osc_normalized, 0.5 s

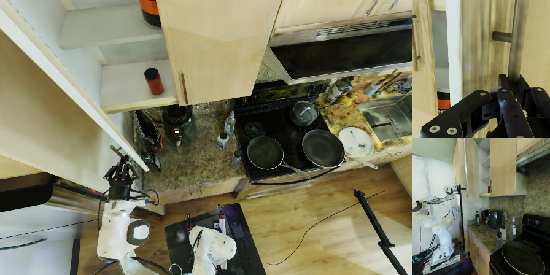R 405 246 725, 96 -27 1, 27 96 -2, 13. Camera 54 12 1446, 42 -13 -90, -31 -95 0

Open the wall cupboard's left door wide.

[-0.049, 0.158, 0.000, -0.006, 0.010, -0.026, 1.00]
